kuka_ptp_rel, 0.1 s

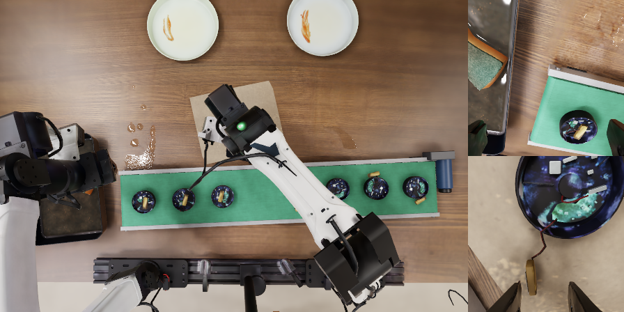R joints 38 127 98 -60 0 -41, 337 11 33, 1 1 -100, 98 -21 1, 33. L joints 18 91 72 -73 -1 1, 256 333 137, -1 0 -100, 31 -95 0, 82. Camera 288 32 749, 1 0 -100, 0 -100 0

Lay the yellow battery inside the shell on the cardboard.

R: PTP_REL {A1 -0.02, A2 -0.12, A3 -0.28, A4 0.09, A5 -0.22, A6 0.05}
R: GRIP(33.2)
L: GRIP(82.9)
